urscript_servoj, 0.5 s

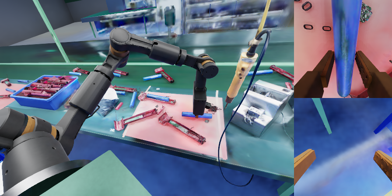R joints 116 -88 74 75 -9 -50 -157, 571 -438 -232, 66 -3 -75, -4 -100 1, 72. L joints -33 76 40 -75 -122 66 12, 596 270 32, -1 1 -100, -85 -52 0, 26. Base. Head 46 42. Camera 127 39 554, 49 62 -61, 70 -70 -15
servoj([2.0218, -1.5375, 1.2988, 1.3153, -0.1649, -0.8666, -2.7466]) # right
rq_move(0) # right
servoj([-0.5807, 1.3326, 0.6966, -1.3146, -2.1317, 1.1518, 0.2093]) # left
rq_move(164) # left
set_base([0.000, 0.000, 0.0000])
set_head([0.8084, 0.7317])

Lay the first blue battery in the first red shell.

servoj([-0.6893, 1.2097, 0.6136, -1.5710, -2.0617, 1.1949, 0.4780]) # left
rq_move(180) # left
set_base([0.000, 0.000, -0.0013])
